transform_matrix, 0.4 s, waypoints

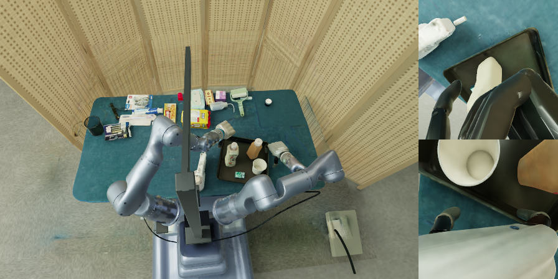R 320 -407 68, -15 13 -98, 96 26 -11, 86, tips 1 76 143, -6 150 146, -16 79 90, -33 76 77, -52 81 73. L 378 -139 183, -11 -6 -99, 77 -63 -5, 73, tips 4 69 149, 13 129 161, 23 70 97, 37 78 83, 50 83 70. Camera -199 -29 1271, 48 -3 -88, -4 -100 1
right matrix: -0.246 0.958 -0.146 0.320 0.956 0.265 0.130 -0.407 0.163 -0.108 -0.981 0.068; gripper: 0.086; thumb: 0.001 0.076 0.143; index: -0.006 0.150 0.146; middle: -0.016 0.079 0.090; ring: -0.033 0.076 0.077; little: -0.052 0.081 0.073
left matrix: 0.626 0.772 -0.110 0.378 0.772 -0.633 -0.056 -0.139 -0.113 -0.050 -0.992 0.183; gripper: 0.073; thumb: 0.004 0.069 0.149; index: 0.013 0.129 0.161; middle: 0.023 0.070 0.097; ring: 0.037 0.078 0.083; little: 0.050 0.083 0.070

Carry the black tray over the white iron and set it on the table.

right matrix: -0.247 0.958 -0.146 0.320 0.955 0.266 0.128 -0.407 0.161 -0.108 -0.981 0.062; gripper: 0.085; index: -0.006 0.151 0.146
left matrix: 0.624 0.761 -0.174 0.382 0.765 -0.641 -0.060 -0.131 -0.158 -0.096 -0.983 0.066; gripper: 0.079; thumb: 0.004 0.070 0.148
